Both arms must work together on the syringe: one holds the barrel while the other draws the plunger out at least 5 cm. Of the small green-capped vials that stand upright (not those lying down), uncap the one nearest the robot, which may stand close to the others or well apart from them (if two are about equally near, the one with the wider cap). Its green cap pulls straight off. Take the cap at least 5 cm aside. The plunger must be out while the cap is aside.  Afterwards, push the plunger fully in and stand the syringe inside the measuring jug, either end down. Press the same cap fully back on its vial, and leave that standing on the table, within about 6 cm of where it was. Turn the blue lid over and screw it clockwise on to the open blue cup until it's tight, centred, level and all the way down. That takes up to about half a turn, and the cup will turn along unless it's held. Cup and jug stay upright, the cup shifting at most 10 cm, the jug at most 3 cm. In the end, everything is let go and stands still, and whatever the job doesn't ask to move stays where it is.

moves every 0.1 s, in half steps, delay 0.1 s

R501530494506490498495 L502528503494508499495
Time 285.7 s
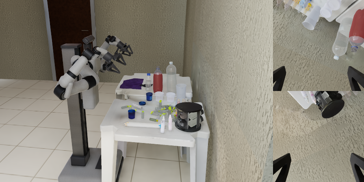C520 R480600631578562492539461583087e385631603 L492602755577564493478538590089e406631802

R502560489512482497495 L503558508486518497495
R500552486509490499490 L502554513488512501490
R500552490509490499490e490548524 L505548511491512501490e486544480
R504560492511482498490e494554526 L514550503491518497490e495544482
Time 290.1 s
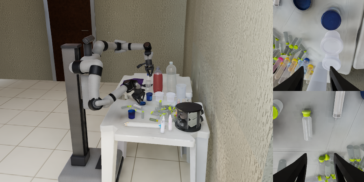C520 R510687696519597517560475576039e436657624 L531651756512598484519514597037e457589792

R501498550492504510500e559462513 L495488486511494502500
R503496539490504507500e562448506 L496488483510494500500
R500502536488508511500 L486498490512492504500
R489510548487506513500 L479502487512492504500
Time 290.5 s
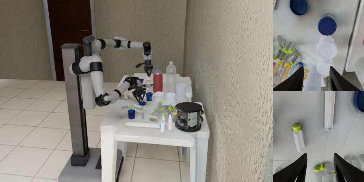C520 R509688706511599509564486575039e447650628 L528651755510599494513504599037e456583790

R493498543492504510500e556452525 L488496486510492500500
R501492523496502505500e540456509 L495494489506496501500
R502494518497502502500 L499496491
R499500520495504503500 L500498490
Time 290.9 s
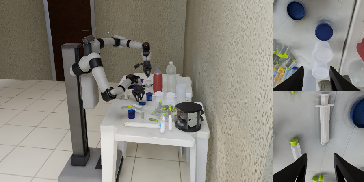C520 R508688711506600504567493574039e456643632 L527650754509600499509500600037e455580789

R492504524496502505500e527472518 L500500493
R495500521496502505500e528462512 L500500493
R503494515 L499500491
R501496516498502501500 L498500494
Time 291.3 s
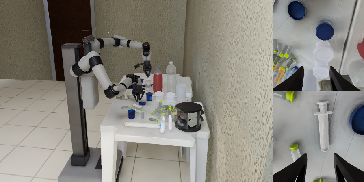C520 R507689715502600501568498574039e460638634 L527650753509600499509500600037e455580788

R492502517498500504500e521472513
R495502513e523462513
R504494509
R506494505
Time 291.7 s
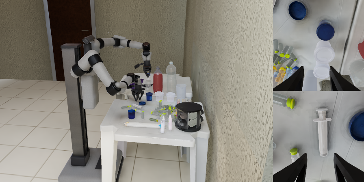C520 R505690717501600499567500574039e463635636 L527650753509600499509500600037e455580788

hold
hold
hold
hold
hold
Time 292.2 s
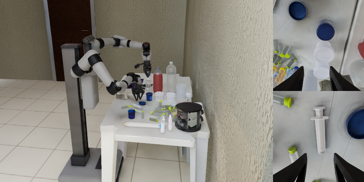C520 R505690718501600500568500574039e463634637 L527650753509600499509500600037e455580788

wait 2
R503522501498498501500
R504546499498494501500
R503556498498494501500
R496550501e507486507
R497538502500496500500e512476507
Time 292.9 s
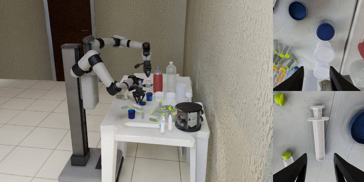C520 R506699717499600499566501575039e463635638 L527650753509600499509500600037e455580788

R503522501
R510508500
R503512501
R500514500e508486504
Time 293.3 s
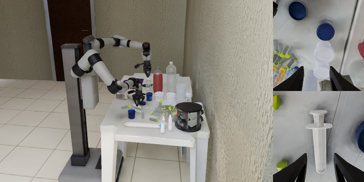C520 R506703717499600499566501575039e464633639 L527650753509600499509500600037e455580788

R500516500e508482504
R499514498
R504510502
R501512502
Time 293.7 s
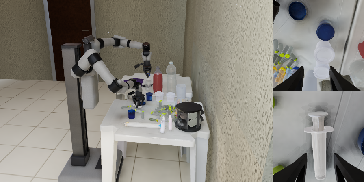C520 R507706717500600499566501575039e465632640 L527650753509600499509500600037e455580788

R498510501
R496504501
R496504501
R496504501
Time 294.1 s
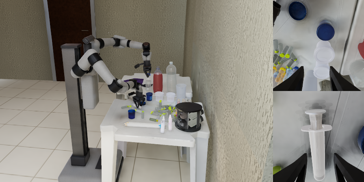C520 R507706717500600499566501575039e465632640 L527650753509600499509500600037e455580788

R496502501
R496502501
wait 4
R500500500500498500495
R500500500500498500495
R500500500500500500490
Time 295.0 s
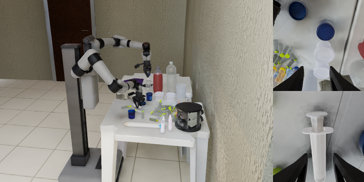C520 R507707717500600499565501576035e465632640 L527650753509600499509500600037e455580788

R502500499500500500490
R502500499500500500490
R501500502500500500490
R501500502500500500490
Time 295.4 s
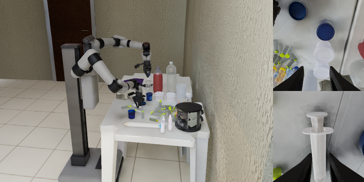C520 R507707717500600499565501576021e465632640 L527650753509600499509500600037e455580788

R500500500500500500490
R502500499500500500492
R502500499500500500495
R500500500500500500495
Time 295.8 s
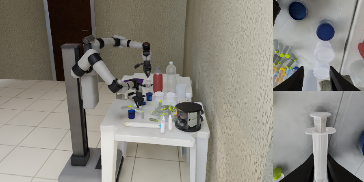C520 R506707717500600499565501576017e465632640 L527650753509600499509500600037e455580789

R500500500500500500505
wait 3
R500476500 L490504478489496491500
R500450500 L481506457478492481500
R502428492503504501500 L475508459476490480500
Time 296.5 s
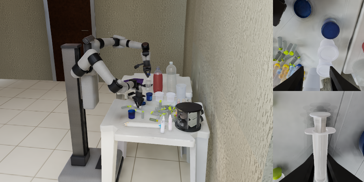C520 R505704718499600499564501577017e465630639 L525650746516598490509508599037e452579791

R510420483504508502500 L478514479479488483500
R509438474501508502500e506448474 L483510482483490485500
R505452461506514505500e496452459 L482508474482490484500
R507452447512520507500 L482508466478490481500
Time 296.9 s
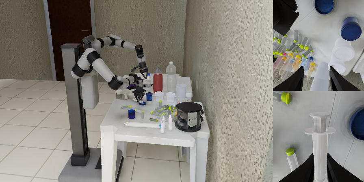C520 R506691715497600503568500574017e465624633 L522652740528594478503522598037e443578796

R510466447511520505500 L480508475483492485500
R509472443509520506500 L481508476483492485500
R503468440514522510500 L483506468479490480500
R506470455512518507500 L482508474483492485500
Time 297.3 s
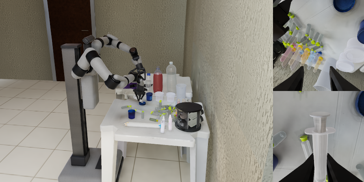C520 R508684704493599512577497564017e461619624 L518653732541585467501535594037e436578798

R506478445510520508500e473472458 L482508474483492485500
R499474442514522510500e467472452 L486502466476490480500
R504470453512518507500 L480506470481494486500
R515468444509520503500 L481508472483494485500
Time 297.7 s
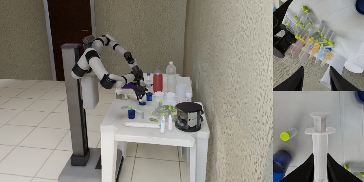C520 R510679693491597521586497551017e455616615 L513655724549576458500548588037e432579799

R501470444514522510500 L486502466478490479500
R502472457512518507500 L479506469483494485500
R507476447510520508500 L479506466481494486500
R501472444514520510500 L487500463478490479500
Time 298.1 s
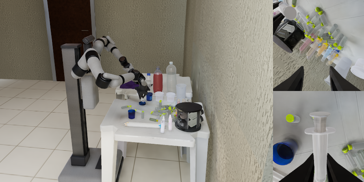C520 R510674684488595530592499540017e449613608 L512655719562564454501558581037e432582800

R502474457512516507500 L479506466481496486500
R504480456508516504500 L476508458478496486500
R498478462510516508500 L479500451474492476500
R499482477508510504500 L463508435470492477500e559560487
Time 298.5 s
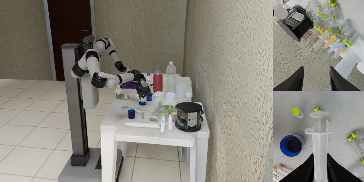C520 R510669676488591539596501529017e444610604 L508657712572548450505569572037e437588800

R503492486 L466508436468492478500e569570477
L486496459483498482500
R497498507 L488492462484500484500
R497496507 L486500469483496485500
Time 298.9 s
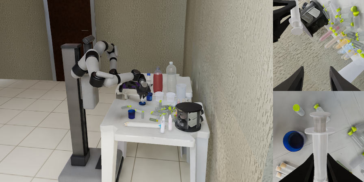C520 R511669672489592539597501526017e442609603 L504657703579531447511578561037e446600797

R499496506 L480506463481496486500
R499498506 L484504472488498489500
R499498503 L488502479490498492500
L492502484491496494500
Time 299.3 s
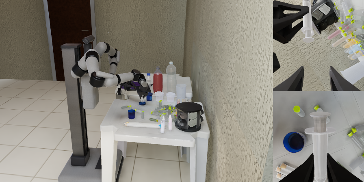C520 R511668673489591539597501526017e442609603 L501658698583519447515583553037e452609793

L492502484493498493500e524526479
L492502484493498493500e523524477
L494498485492498491500
L494496485492498491500
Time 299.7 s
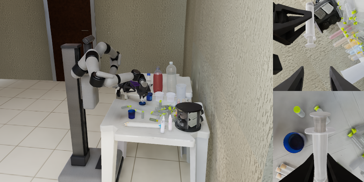C520 R511668673489591539596501526017e442609603 L500658695584513448517585549037e456614790

L492502488494498495500
L495500493
L498498497
hold
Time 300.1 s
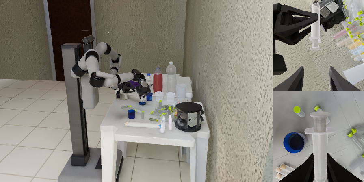C520 R511668673488591539596501526017e442609603 L499659693585510448518586547037e457618788

hold
L515498490
L528498481
L533498477
L520504484
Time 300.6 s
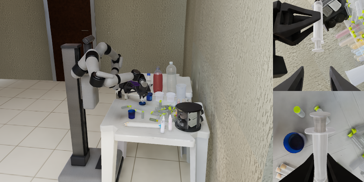C520 R511668673488591539596501526017e442609603 L503658691585508449520586547037e459619786

L517506489
L515504490
L515504490
L513504491
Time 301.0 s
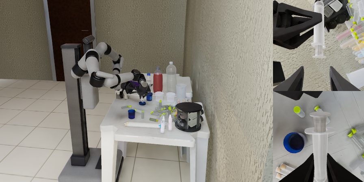C520 R511668673488591539596501526017e442609603 L505658688585508448520586547037e460620785

L514506493
L514504493
L512504492
L507502495
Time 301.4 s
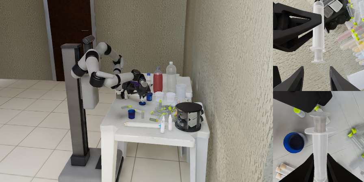C520 R511668673488591539596501526017e442609603 L508658687585508449520586547037e461621784

L503504498
L502504499
hold
hold
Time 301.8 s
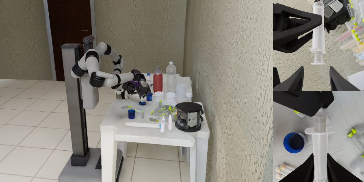C520 R511668673488591539596501526017e442609603 L508659687585509448520586547037e461621784

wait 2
L504504495
L504508492
L504510488
L504510488
L503506491
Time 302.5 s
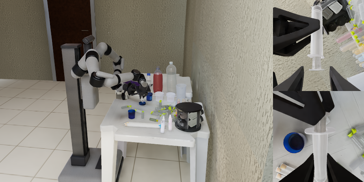C520 R511668673488591539596501526017e442609603 L509660685585509448520586547037e462623782

L502502496
hold
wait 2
L500500500500500500495
L500500500500500500495
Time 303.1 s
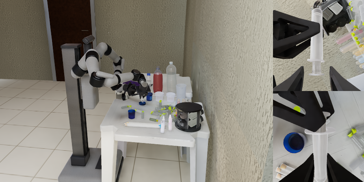C520 R511668673488591539596501526017e442609603 L509661684585509448520586547035e462623782

L500500500500500500490
L500500500500500500490
L500500500500500500490
L500500500500500500490
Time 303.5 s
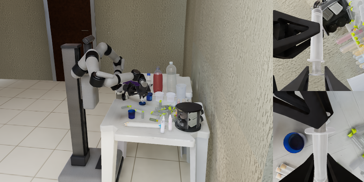C520 R511668673488591539596501526017e442609603 L509661684585509448520586547020e462623782

L500500500500500500490
L500500500500500500491
L500500500500500500495
L500500500500500500495
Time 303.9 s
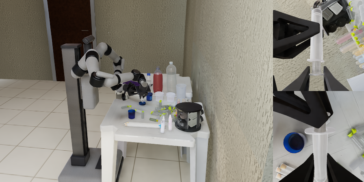C520 R511668673488591539596501526017e442609603 L509661684585509448520586547020e462623782

L500500500500500500495
L500500500500500500505
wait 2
L495492518
L490482536
L494486533
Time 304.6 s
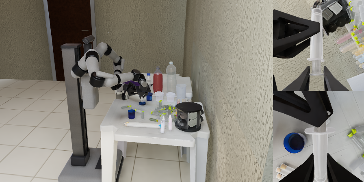C520 R510668673488591540596501526017e442609603 L509660687585509448519586547020e461622783

L493488532
L493486532
L492486534
L496492522
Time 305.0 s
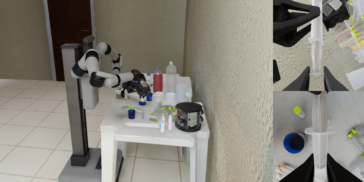C520 R510668673488591540596501526017e442609603 L507657692585509448519586547020e458618788

L496494519
L496494519
L495494521
L496494519
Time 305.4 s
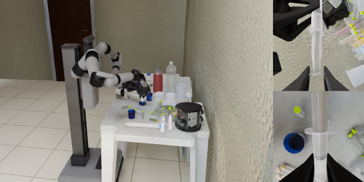C520 R510668673488591540596501526017e442609603 L507656695585509448519586547020e456615790

L496494519
L496494519
L497496517
L498498511
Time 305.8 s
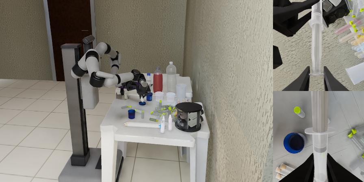C520 R510668673488591540596501526017e442609603 L506654697585509448519586547020e454613792

L499500506
L499500506
L499500506
L501500504
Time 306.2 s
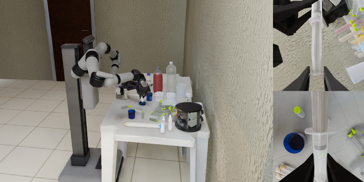C520 R510668673488591540596501526017e442609603 L506654697585509448520586547020e454612792

hold
hold
L500502500500500500514
L500502500500500500514
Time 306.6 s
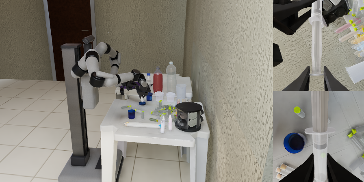C520 R510668673488591540596501526017e442609603 L506654698585509448519586547022e453612792

L499500498500500500510
hold
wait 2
L480490521
L462484543
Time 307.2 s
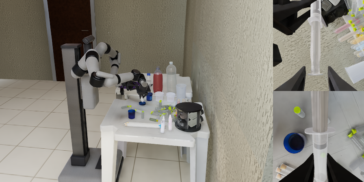C520 R510668673488591540596501526017e442609603 L505655699585510448519586547032e451609794

L463492542513508508500
L475500524523514513500
R489508488496500501500 L488504508529514514500
R478514474492500498500 L494516502531514517500
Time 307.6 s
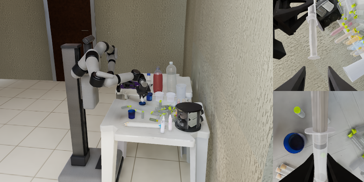C520 R510668673488591540596501527017e440608602 L498655704579523444517581556032e444599798

R462520458488500496500 L497518495531516520500
R457526444485502496500 L498514497530514519500
R470520460489502498500 L503502501518508509500e496462491
R470520463491502497500 L501504497518508509500e499464488
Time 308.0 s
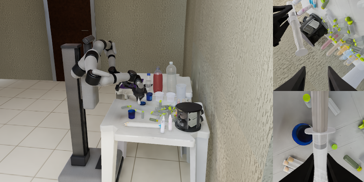C520 R503672664490594532597502525017e435604599 L497658703569544443512571569032e440589798

R464522454488502496500 L497512492523514513500
R465520463490500500500 L499508491518512509500
R466524458489502498500 L501508494518510509500
R457526459487500495500 L497516495525512515500
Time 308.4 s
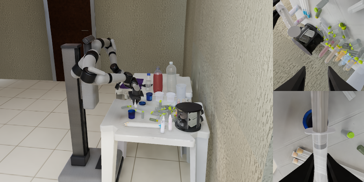C520 R498675658493597525597500525017e429600597 L495661702561557444512563577032e440584796

R460524469489500498500 L501508494518510509500
R461526471489502498500 L501508494518510509500e515474483
R453532474487502495500 L494518495526512516500e520472476
R454528483492500498500 L500508493520512511500
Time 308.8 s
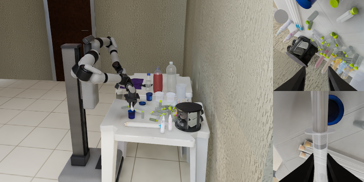C520 R489681653496598517597500526017e423596596 L494664702550571450512551585032e442581794

R457530483490502500500e483480504 L500504490518512509500
R454534490488502496500e487482506 L498516497525512515500
R462526494491502497500 L497510492520512511500
R471520500491500494500 L499508491518512509500
